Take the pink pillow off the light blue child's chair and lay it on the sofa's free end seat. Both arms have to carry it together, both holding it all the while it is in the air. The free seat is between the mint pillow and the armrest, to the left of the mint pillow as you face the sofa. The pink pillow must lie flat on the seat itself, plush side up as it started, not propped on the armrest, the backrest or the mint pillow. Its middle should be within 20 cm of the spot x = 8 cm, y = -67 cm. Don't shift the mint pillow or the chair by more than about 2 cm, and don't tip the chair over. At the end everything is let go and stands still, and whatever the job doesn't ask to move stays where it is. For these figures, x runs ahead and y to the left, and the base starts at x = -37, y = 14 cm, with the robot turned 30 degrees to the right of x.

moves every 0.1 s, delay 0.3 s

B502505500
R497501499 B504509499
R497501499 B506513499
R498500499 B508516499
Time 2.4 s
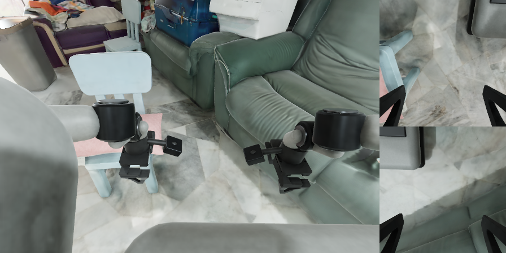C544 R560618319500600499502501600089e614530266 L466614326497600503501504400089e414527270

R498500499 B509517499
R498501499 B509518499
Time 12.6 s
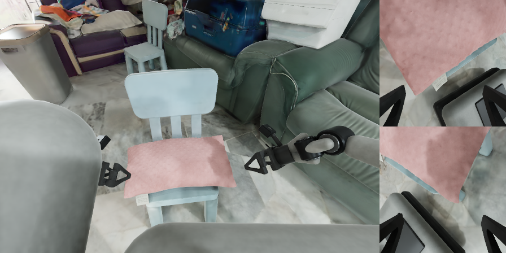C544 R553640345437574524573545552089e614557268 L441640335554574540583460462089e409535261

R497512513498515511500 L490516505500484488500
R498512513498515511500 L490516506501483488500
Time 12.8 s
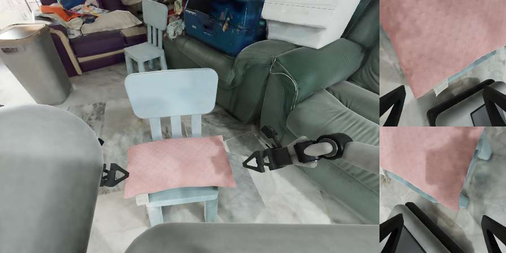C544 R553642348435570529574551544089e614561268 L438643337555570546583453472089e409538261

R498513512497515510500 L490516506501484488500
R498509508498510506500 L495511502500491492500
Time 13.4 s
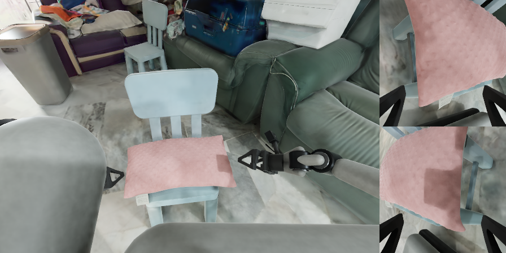C544 R551649354432558544572566523089e610571266 L433651339552559561577436496089e409547262

R500505505499506504500 L498506503501494496500
R501504506499505503500 L497504504501495496500
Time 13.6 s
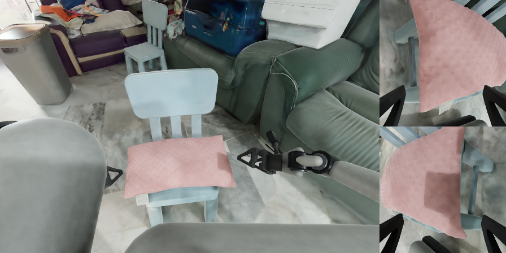C544 R551649356432556548570569519089e609573266 L431652340551556565574433500089e409549262

R501504506499505503500 L496504503501495496500
R501503506500505503500 L496504502500495496500
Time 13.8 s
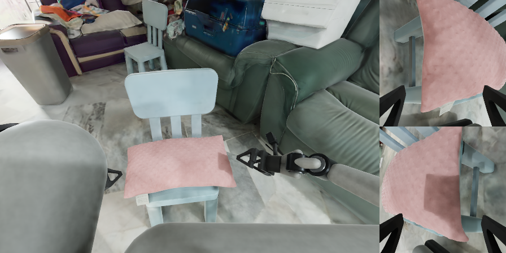C544 R550651357432554550569571516089e609574266 L431654340550555567571430504089e409551262

R501503505499505503500 L497505502500495496500
R501503503499504502500 L498503503501497497500
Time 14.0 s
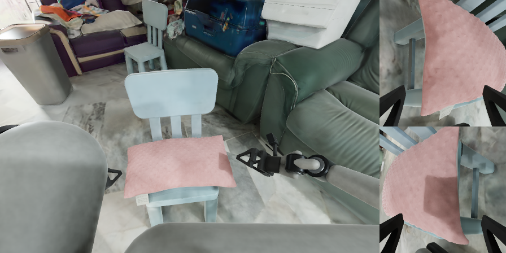C544 R550651357433553551568572514089e608575266 L430655341549553569570429506089e409552262

R501501502 L500502501
R502500502
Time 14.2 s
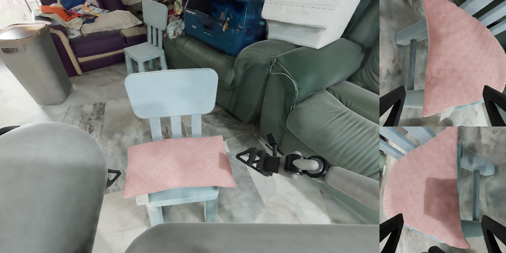C544 R550652358433552553567573513089e608576266 L429655341548553570568427508089e409552262

R502500502
R502500502
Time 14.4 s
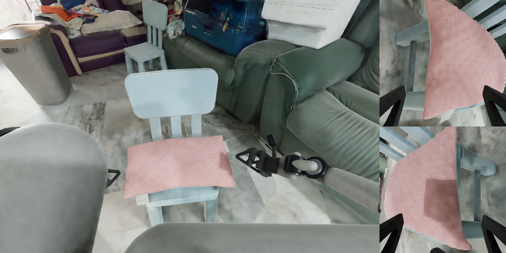C544 R550652359433551554566574511089e607577266 L429656341547552571567426509089e410554262

R502499502
R502500502
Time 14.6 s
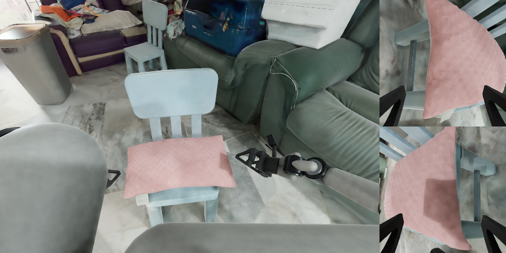C544 R550652359433551554566574511089e607577266 L429656341548552571567426509089e410554262

hold
hold
hold
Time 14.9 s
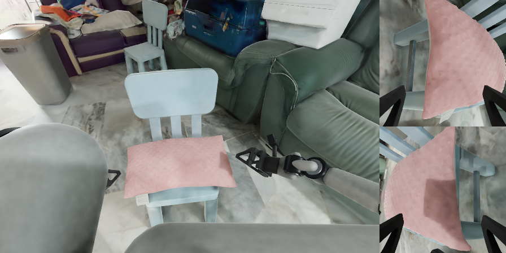C544 R550652359434551555566574510089e607577266 L429656341548551571566426509089e410554262

hold
hold
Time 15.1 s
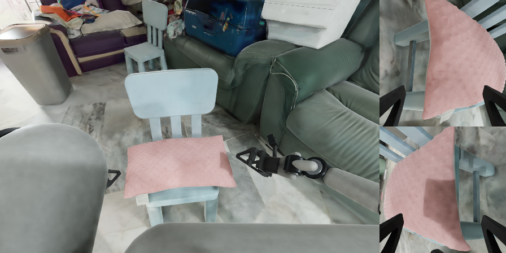C544 R551652359434551555566574510089e607577266 L429656341548551572566426509089e410554262

R492507506 L504507509
R485514512 L508514517
R475518515 L518520522
R470516517 L524524520
R478508511 L517515512
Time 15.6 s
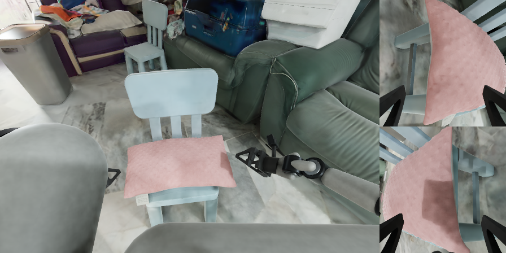C544 R550655360435551556566575508089e605579267 L428657344547550573566425509089e411556263

R478506510 L516513512
R479509512 L514514514
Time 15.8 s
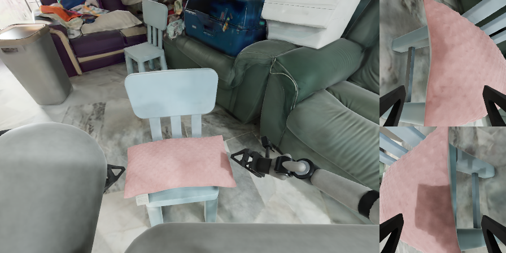C544 R546659364435552556566575508089e600583269 L432661349547550573566425509089e413562265

R479508510 L515512513
R479502508 L518508511
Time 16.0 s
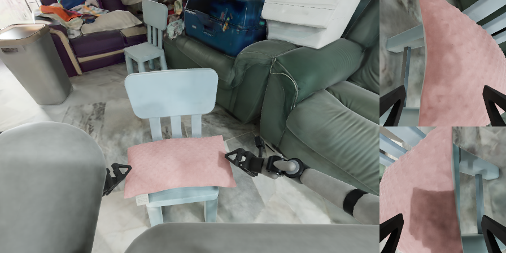C544 R542662366435551556566575508089e596586272 L435664351547549573565424509089e415566266

R483501508 L512507510
R485502507 L509507510
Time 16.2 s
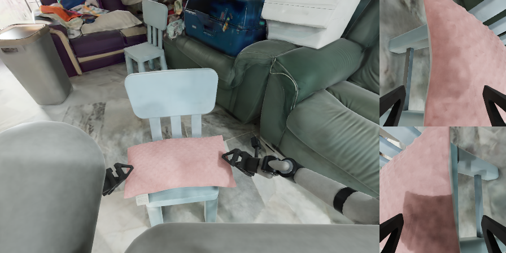C544 R539665368436552556567574507089e593587274 L437666354547550573565425509089e417569268

R488501504 L508504505
R489500503 L508504504
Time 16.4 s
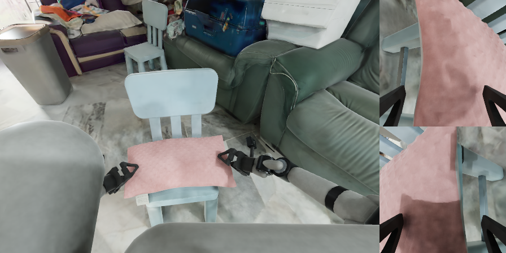C544 R536666369435552556566574508089e590589276 L440668356547549573565424509089e418571269

R489500502 L508504503
R488500502 L509504504
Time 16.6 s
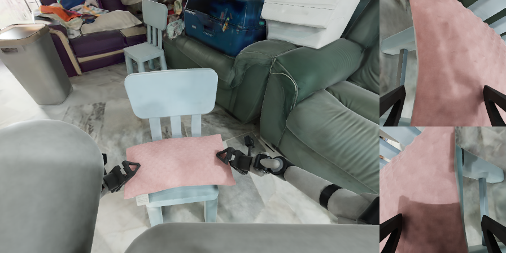C544 R534666371436552557566574507089e588589277 L441669358547549573565425509089e420573270

R489499502 L508503503
R493500500501499501460 L506504500498501502460
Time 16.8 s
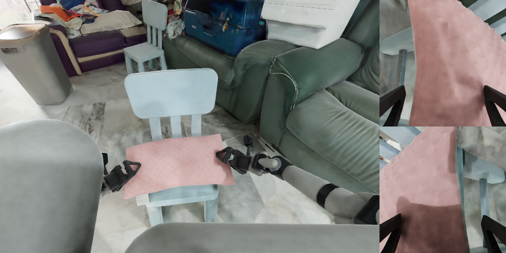C544 R533667372436552557566574507089e587589278 L442669359547549573565425509089e420574271

R495500499501499501460 L504504499498501502460
R498502500501499500460 L501505498499501502460
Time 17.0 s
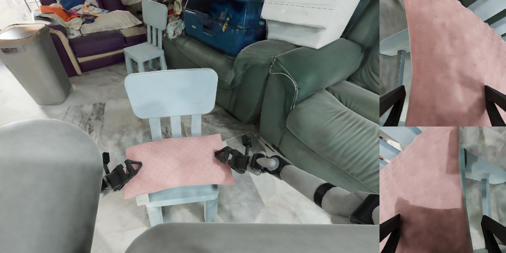C544 R532667372436552557566574507089e586590278 L443669360547549573565425509089e421574271

R495504498500498500460 L504505499500502500460
R492501498501497501460 L508504500500502499460
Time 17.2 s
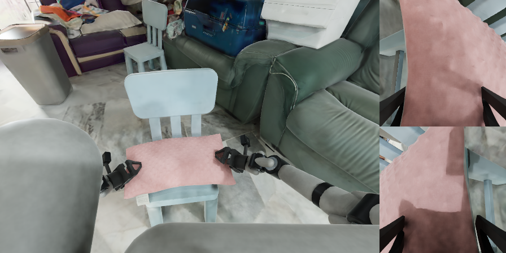C544 R531667373436551557566575508066e585590279 L443670360546550573565425510067e422575272

R492500499501498501463 L512502501500502499462
R492500499500498501464 L513501501500502499463
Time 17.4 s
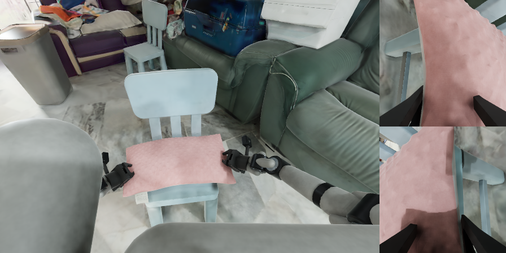C544 R533668373436552557567574507040e585590279 L441671360544552573567427511041e422575272

R492500499500498501465 L513501501500503499463
R493500499500498501466 L512501500500502499464
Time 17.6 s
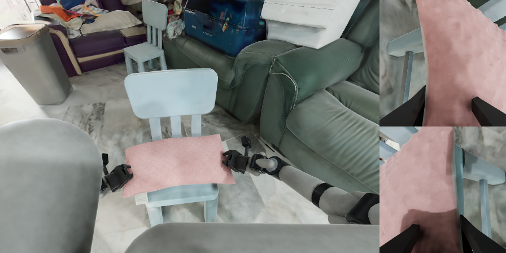C544 R532668373436552557567574508037e585590279 L440672360544552573567427511038e422575272

R493499499 L512500500
R493499499 L512500501
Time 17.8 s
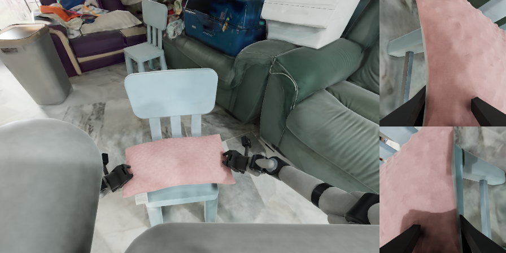C544 R532669373436552557567574508036e584590279 L440672360544552573567427511037e422575272

R493499498 L512500501
R493499498 L511499501
